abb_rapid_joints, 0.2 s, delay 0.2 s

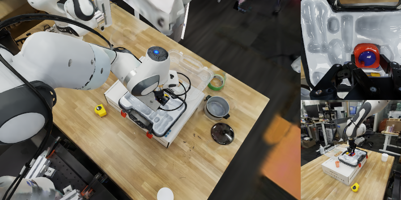R joints -7 33 -3 -111 4 144 -13, 615 -111 171, 1 1 -100, 2 100 1, 55. Camera 269 -351 1001, 36 28 -89, 62 -78 1
MoveAbsJ [-6.9,32.6,-3.5,-110.8,4.4,144.0,-12.7], vmax, fine, tool0;
g_MoveTo 54.6;

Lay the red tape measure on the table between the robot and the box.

MoveAbsJ [-6.1,26.7,-4.1,-113.3,3.5,140.2,-11.9], vmax, fine, tool0;
g_MoveTo 14.8;
